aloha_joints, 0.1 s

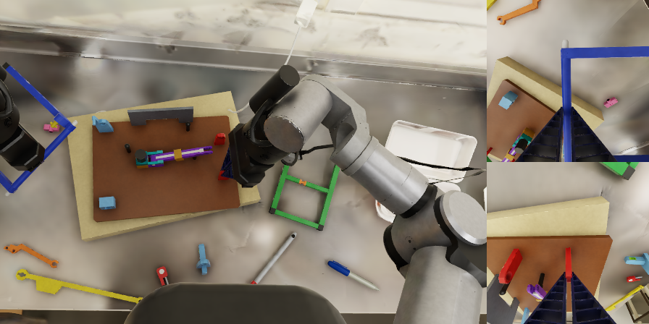R joints -68 -45 52 -89 -84 81 44, 391 -60 90, -4 26 -96, -99 -16 0, 8. L joints -63 76 -54 -92 94 84 -80, 387 302 124, -7 -7 -100, 66 74 -9, 12. Camera 142 10 878, 32 -13 -94, 1 -99 14
[-1.103, 1.332, -0.940, -1.613, 1.645, 1.462, -1.403, 0.11, -1.184, -0.778, 0.903, -1.548, -1.464, 1.409, 0.771, 0.08]

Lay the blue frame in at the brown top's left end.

[-1.114, 1.356, -0.924, -1.659, 1.644, 1.464, -1.269, 0.00, -1.184, -0.778, 0.903, -1.548, -1.464, 1.409, 0.771, 0.00]
